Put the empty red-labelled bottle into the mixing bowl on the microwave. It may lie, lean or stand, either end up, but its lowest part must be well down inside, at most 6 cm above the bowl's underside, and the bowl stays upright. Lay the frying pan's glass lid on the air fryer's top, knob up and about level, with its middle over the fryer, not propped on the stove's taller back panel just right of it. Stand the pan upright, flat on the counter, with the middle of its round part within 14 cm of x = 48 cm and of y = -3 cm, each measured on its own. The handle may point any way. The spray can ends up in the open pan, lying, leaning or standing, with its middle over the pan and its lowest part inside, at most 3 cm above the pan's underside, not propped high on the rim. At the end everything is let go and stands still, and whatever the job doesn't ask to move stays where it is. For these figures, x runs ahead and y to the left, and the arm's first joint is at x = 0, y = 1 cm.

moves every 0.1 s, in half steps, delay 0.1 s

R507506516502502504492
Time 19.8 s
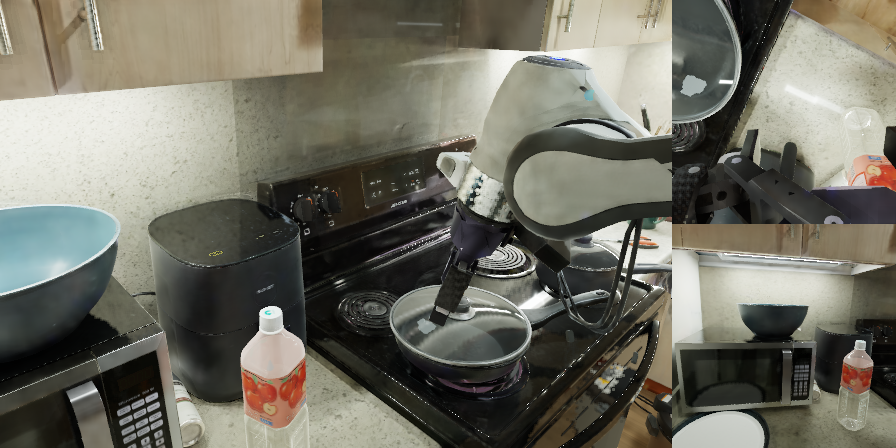C523 R535598397478596519462509408089e629529294

R513510532503506507492
R528524567505510515494
R536532589509514520500
R543538605511516524500
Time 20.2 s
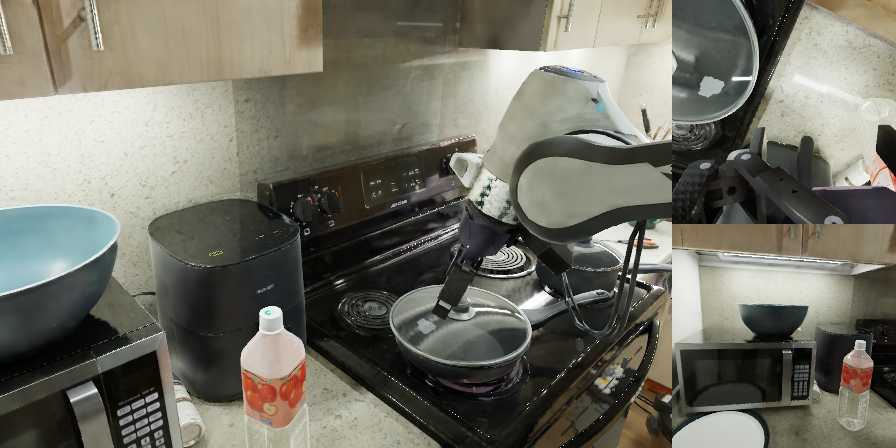C523 R539601406472593523456509411081e628528295

R542538602509516522500
R540536605508516524500
R539536607508516524500
R535536602510516525500
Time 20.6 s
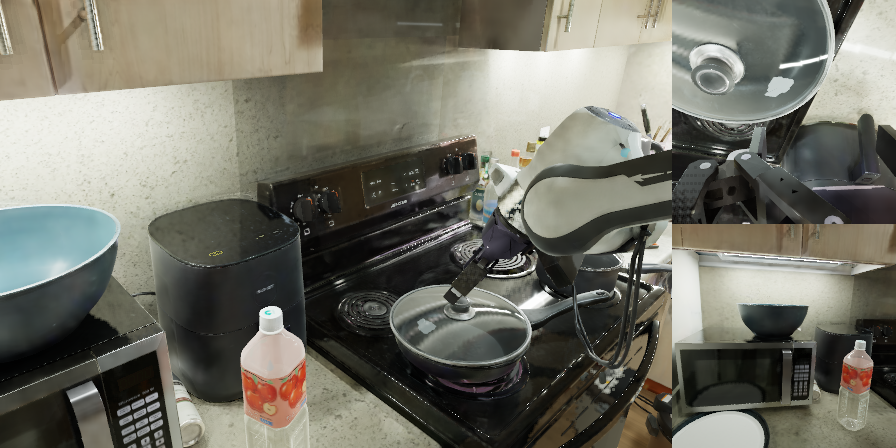C523 R549608427460585534443506418081e625523304

R534534600509514522500
R528526579507510519500
R520518562505508515500
R512510538504506509500
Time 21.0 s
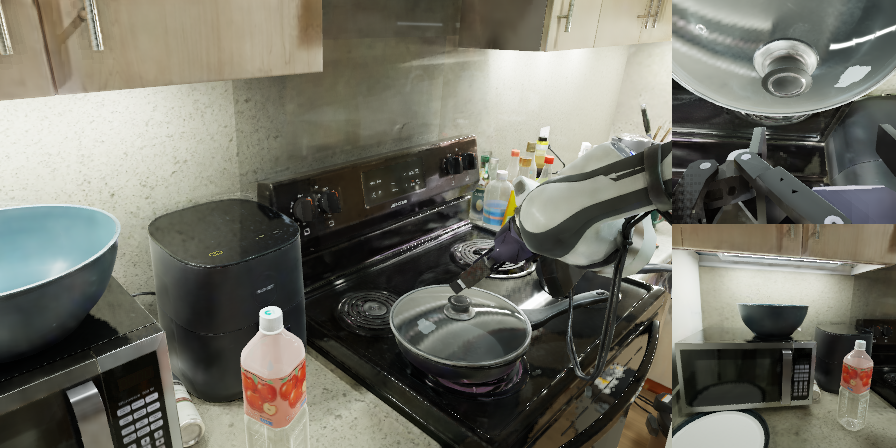C523 R556614445452577543434501424081e627521320

R510510525504504505500
R501504513
R498502506
hold
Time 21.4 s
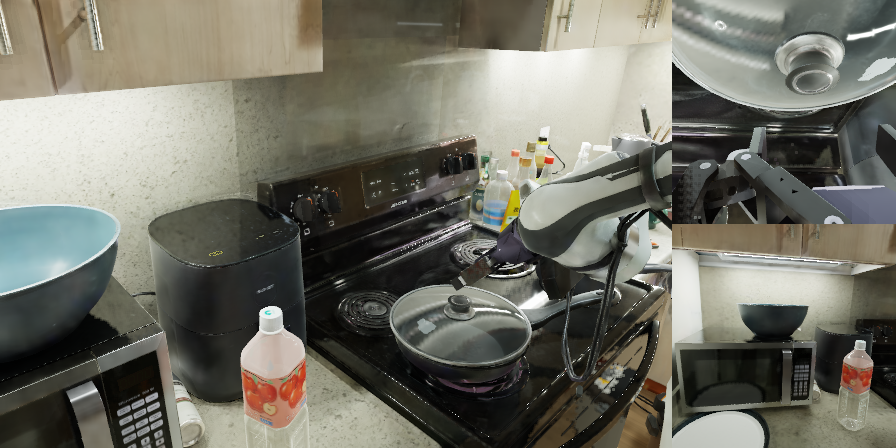C523 R557616450451574545433500426081e629523325

hold
hold
R498522506502500504500
R495544511505500508500
R491556511505500508500
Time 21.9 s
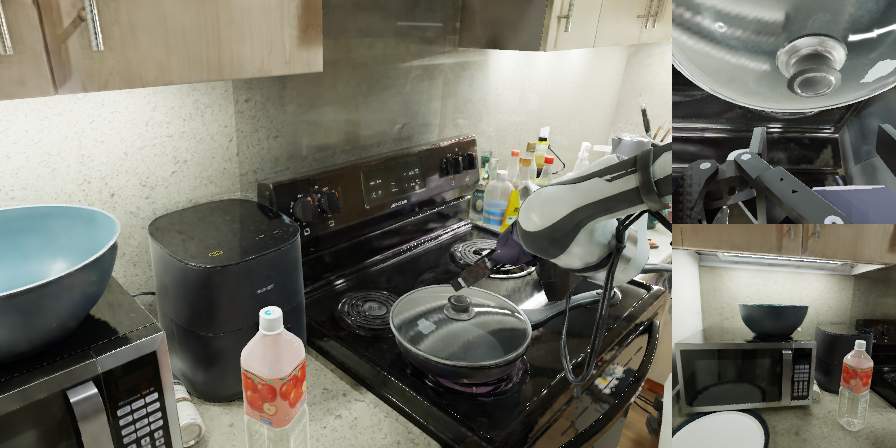C523 R557618450450573546432500426081e629523327

R490548508506500506500
R496534507
R495530504
R496518502
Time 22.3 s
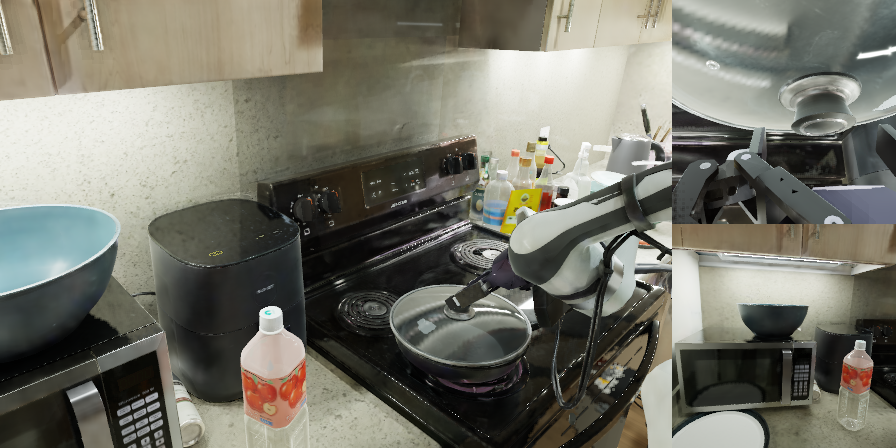C523 R556627452448570548432500426081e632526336

R496514502
R499508502
R499506502
R499502502499498502460
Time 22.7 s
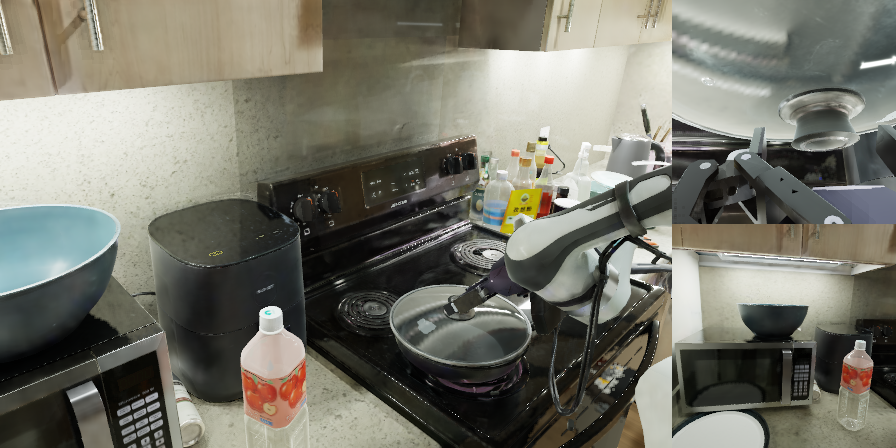C523 R555630452448570548432500426081e633527339

R497500501499498502460
R497500501499500502460
R498500499500500500460
R498500499500500500460
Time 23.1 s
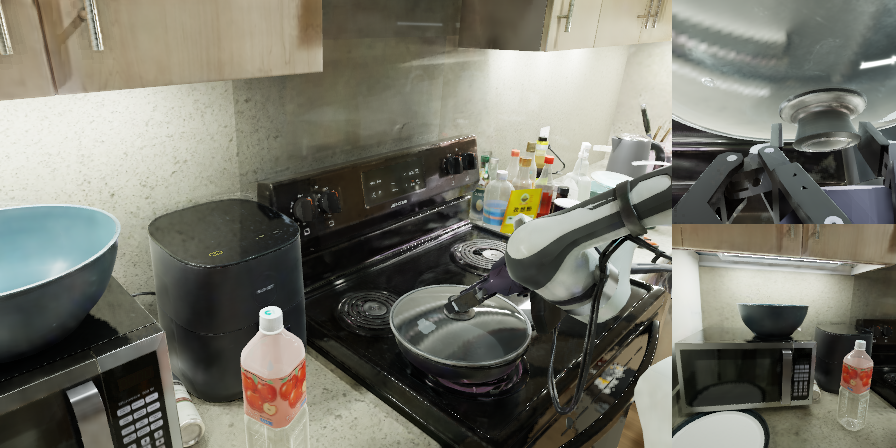C523 R555630452447570548433499426053e633528339

R500500500500500500460
R502482501500500500460
R502464501500500500460
R502440501500500500460
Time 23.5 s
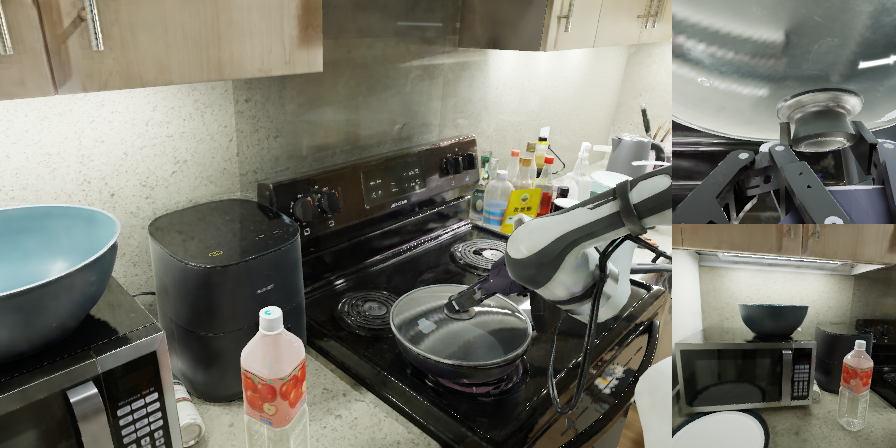C523 R555629452447570547433499426047e633527338

R499428502
R497454501
R500480500
R497500501
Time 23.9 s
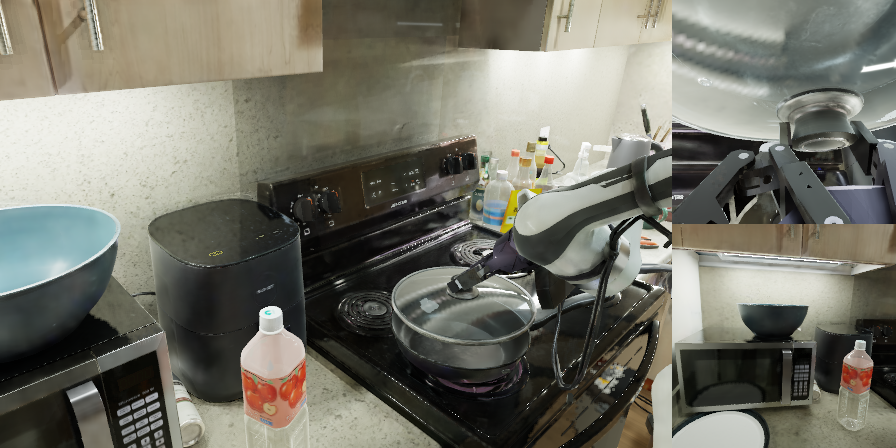C523 R556620452447571547433499426047e632525331

R498494503
R497492505
R498492503
R498494503
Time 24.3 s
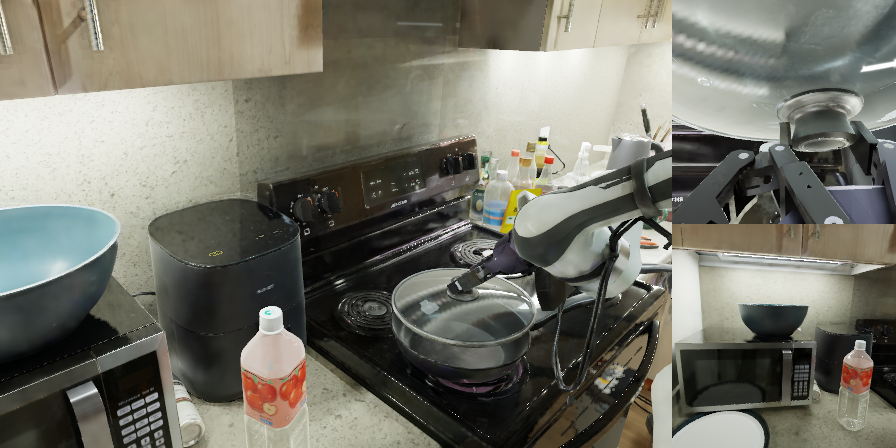C523 R556620452447571547433499426047e632525331

R497496501
hold
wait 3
R485486493
R470474488502502501490
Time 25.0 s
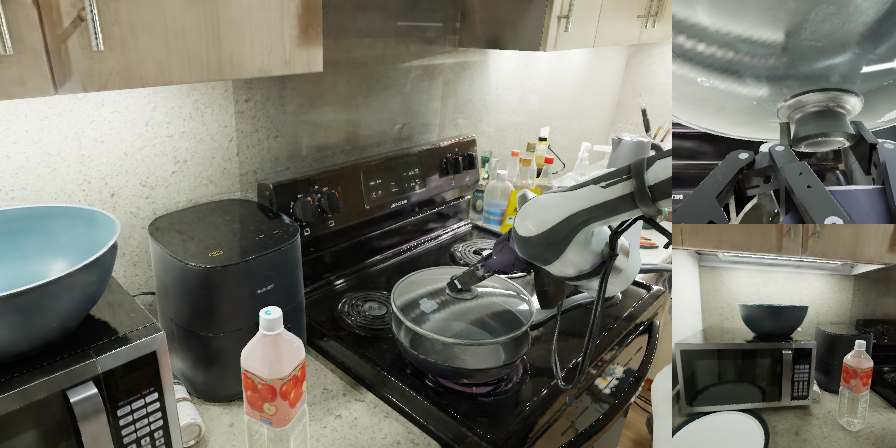C523 R555619452447570547433499426047e631525330

R444452477
R431444471502504501490
R419432468500506500490
R420432469500506500490
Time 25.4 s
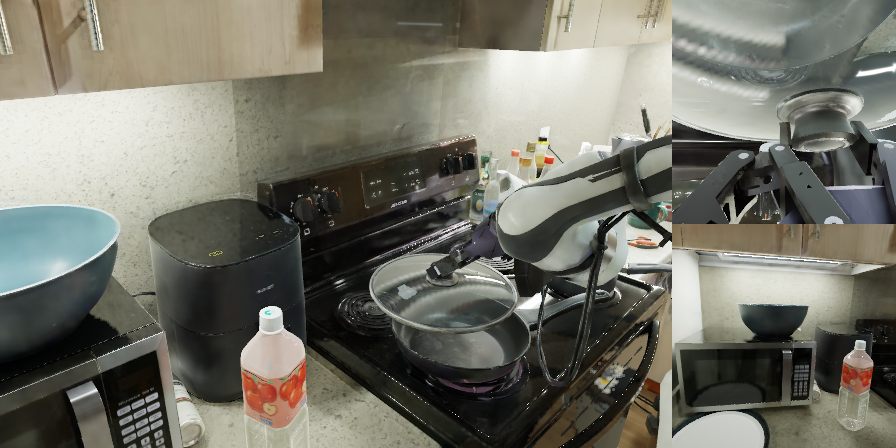C523 R542608448446569549432499427047e626521326

R422432470500506500490
R422432470501504503490
R419432471
R418434472499504502490
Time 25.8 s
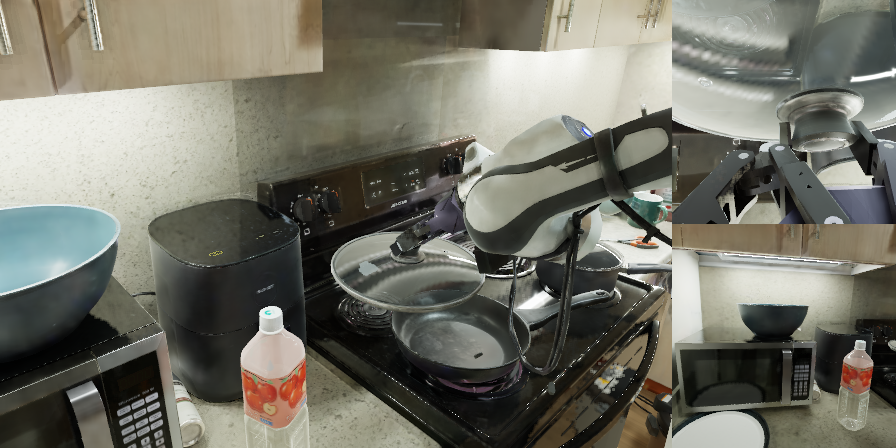C523 R525593441447567552430499429047e617517319

R414440483500506500490
R407446491
R400460505500504500490
R397464518
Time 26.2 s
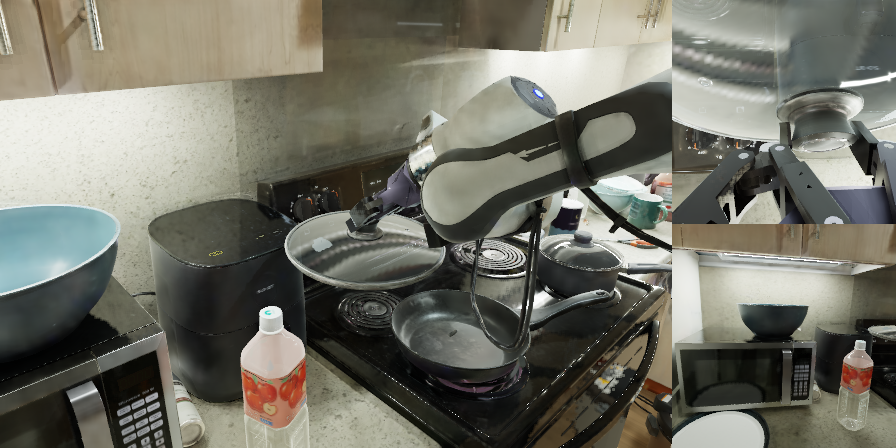C523 R505581437447566553428499430047e607514316

R398480535
R395490543500504500490
R398504554
R399508559
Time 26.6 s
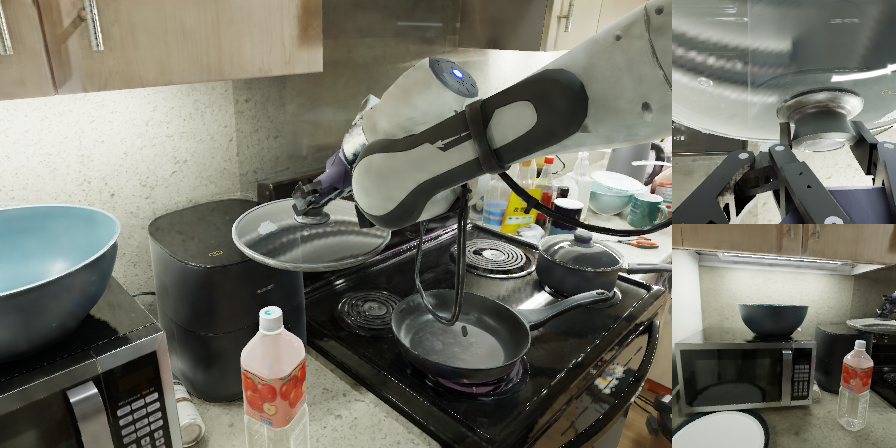C523 R483577442447566554427498431047e590511325

R401510563
R400508562
R401508556
R407510557
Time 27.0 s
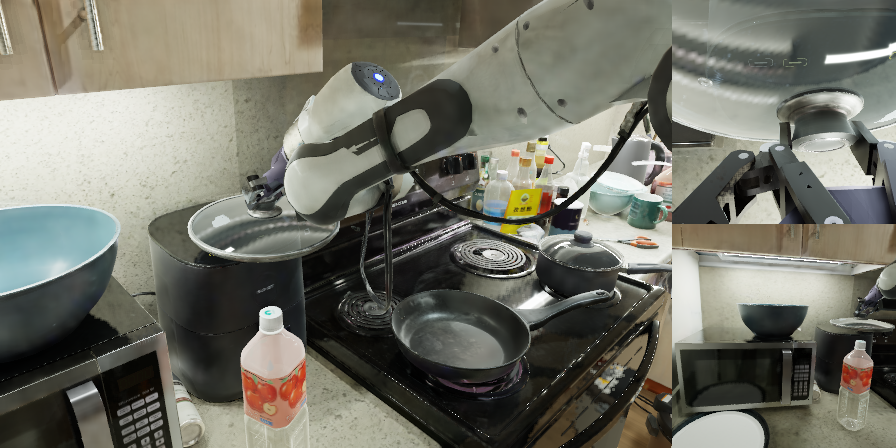C523 R462579453448565554427499432047e572514338

R423508551
R436508542
R455510531
R465512525
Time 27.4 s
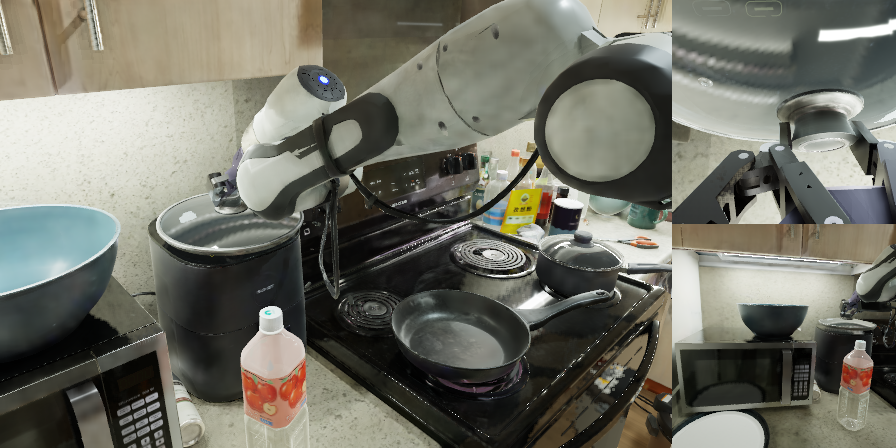C523 R447580462448565555427499432047e559520346

R479520518
R490524512
R497520508
R500516507
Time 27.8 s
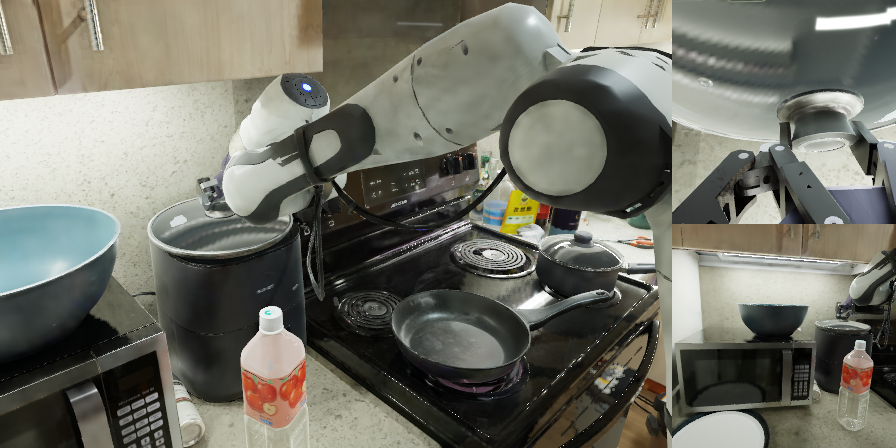C523 R442584465448566554427499432047e554523350

R501512506
R501512506
R502510504498500499532
R504510505498500499532
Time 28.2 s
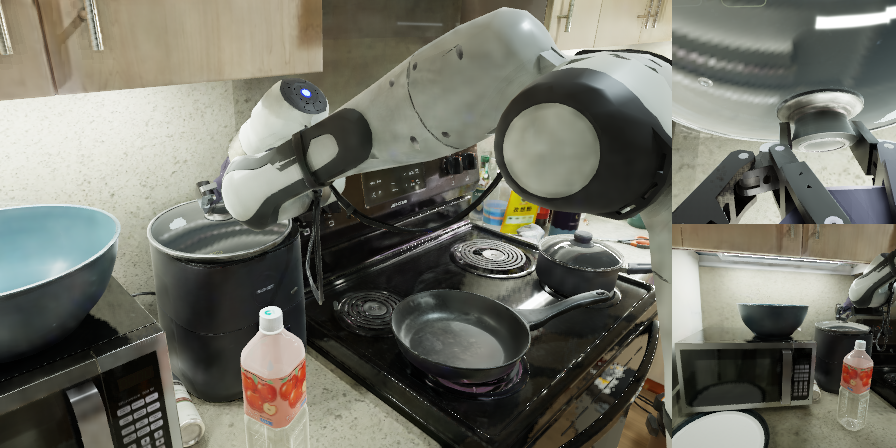C523 R442585465448566554427498432047e553523350

R504510505498500499532
R505512503498500499523
R503514502499500497514
R503514502499500497505
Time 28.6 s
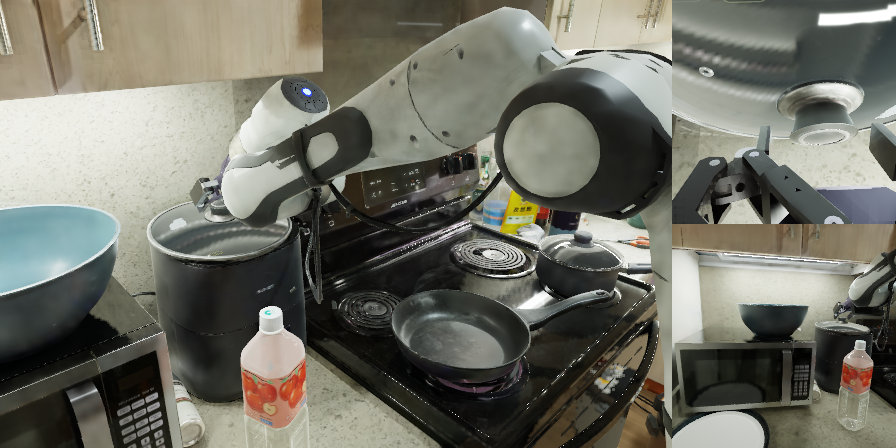C523 R442584465447565554427498432076e553524350

R503510502
R502504501
hold
hold
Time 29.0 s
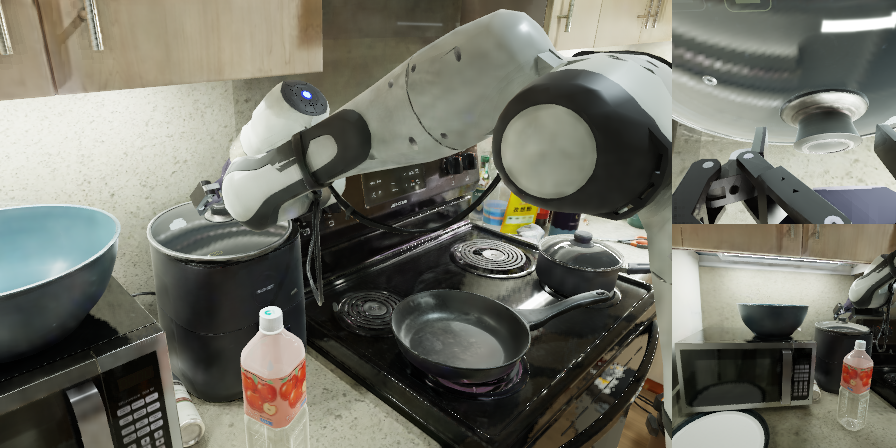C523 R442586466448566554427498432079e554523350

hold
R515496484
R529488469
R554478440498498499500
R568474422499496497500
R569484406496486491492
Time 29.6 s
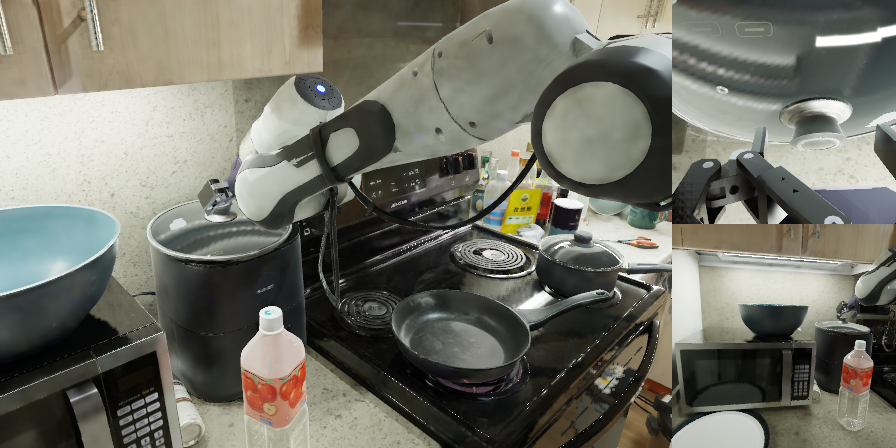C523 R449583458448567553428499431079e560519344

R560494401493480484492
R543504409489474479495
R533506417491472478500
R526508422491470478500
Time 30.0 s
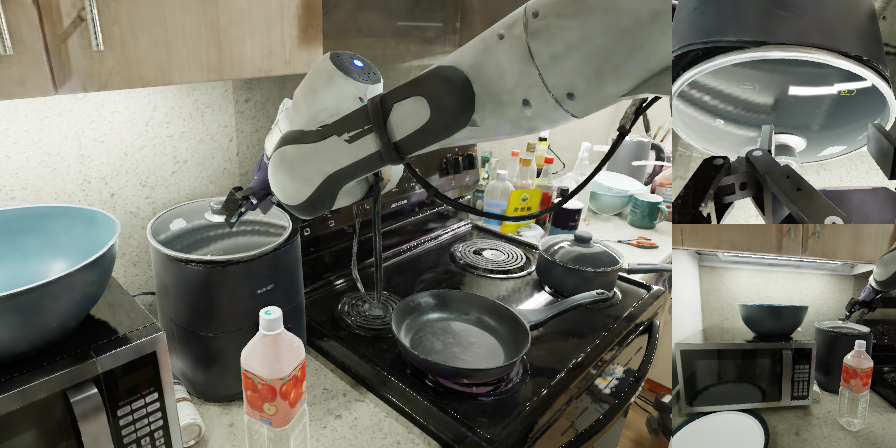C523 R460582439449575542439504421070e575513334

R526508422491470478500
R528508421489470476500
R528508421489470476500
R527506423491472478500
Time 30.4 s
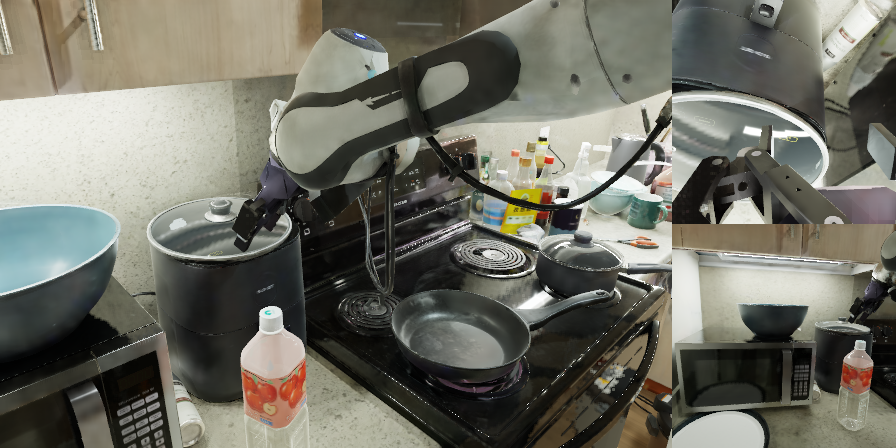C523 R466584422456586526460507409071e582511328

R527506423491472478500
R529508424491472478500
R529506424491470478500
R527504427492472479500
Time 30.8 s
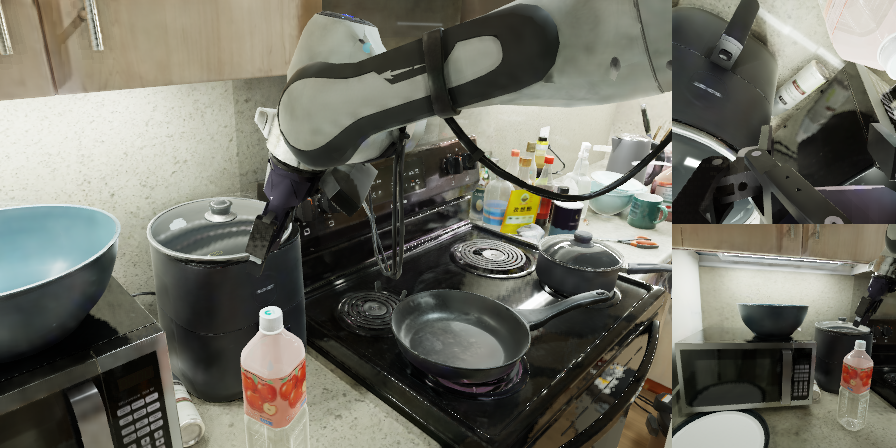C523 R471586406467594511481505402071e587511325

R527504427493474477500
R522504443495478482500
R517504458495484485500
R512502477496490491500
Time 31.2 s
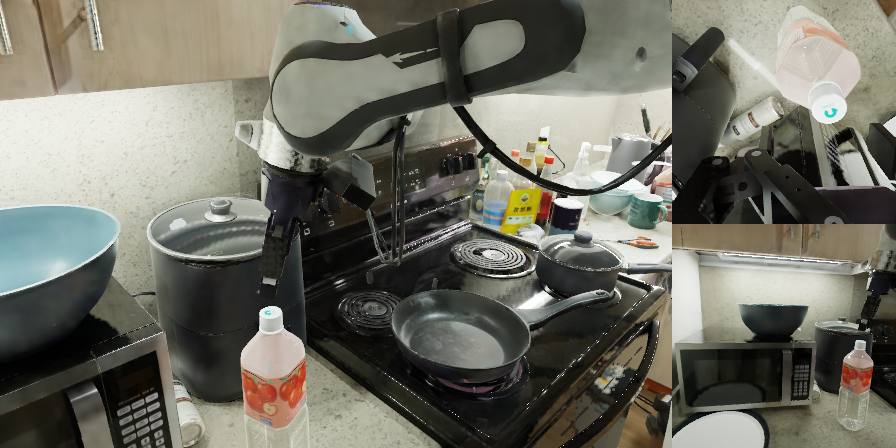C523 R476587392480598501499501400071e589511324

R507500481499492494500
R501500491
R503500499
hold
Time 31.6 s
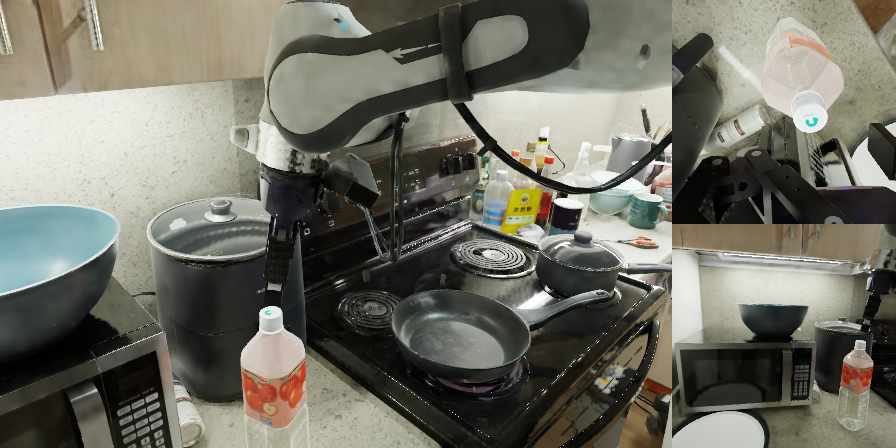C523 R477587389483599499504499400071e589511324

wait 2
R495520504503500492500
R488542504502500485500
R486554503501502487500
R488546504
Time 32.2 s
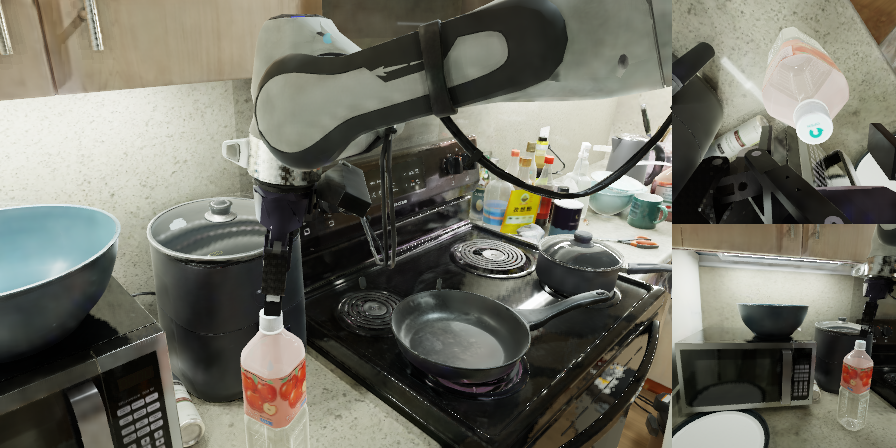C523 R476593389489599500504500400071e586511325

R501528503
R503526499
R500518500
R499512502
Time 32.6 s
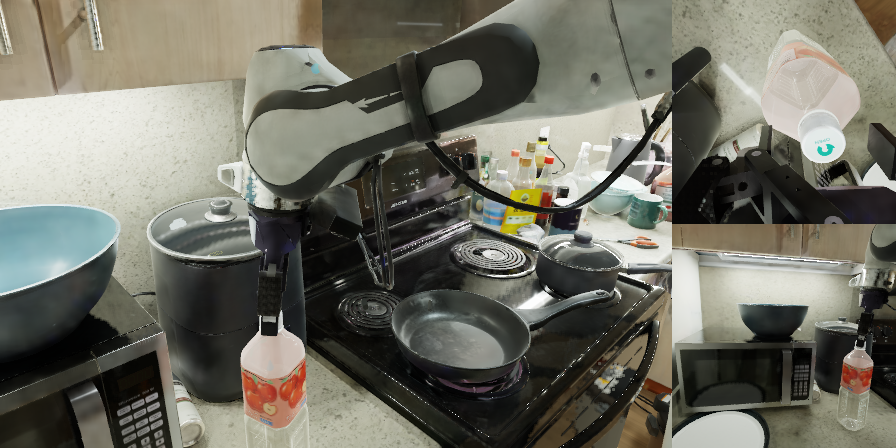C523 R476599389490600500503500400071e583511326

R499506502
R500506500
R497506501500500500460
R497502501500500500460
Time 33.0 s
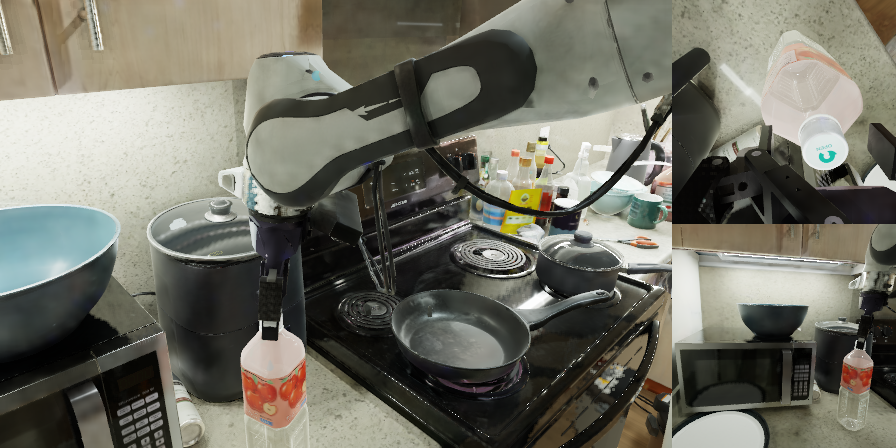C523 R476601389490600500503500400069e583511326

R497502501500500500460
R498500499500500500460
R500500500500500500460
R500500500500500500462
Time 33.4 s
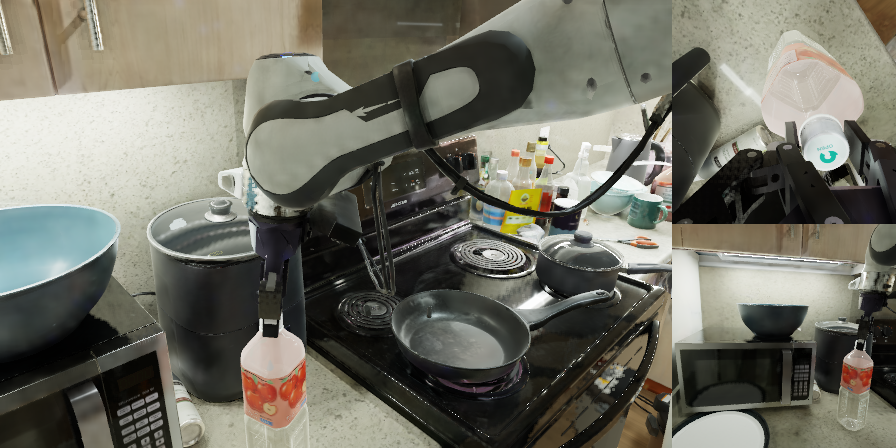C523 R476601390490600500503500400035e583511326

R500472500500500500470
R502442501500500500470
R506408499500500500470
R508400498
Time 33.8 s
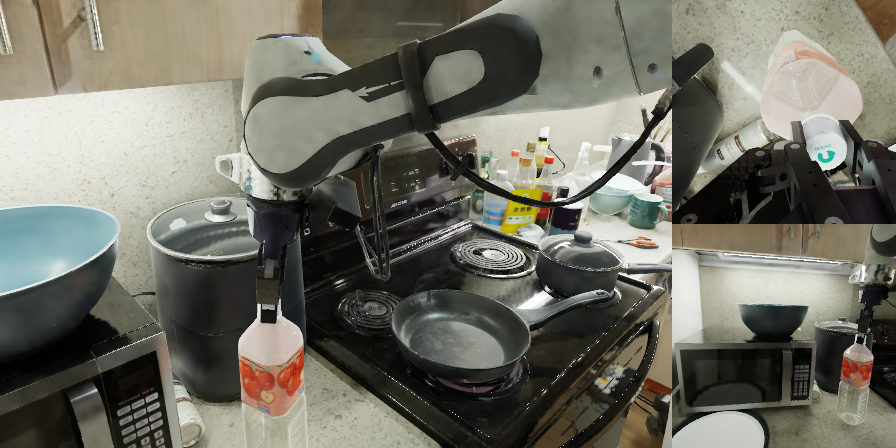C523 R476593390490599500504500400030e583511326

R507442500
R502484501
R501510503
R499504502
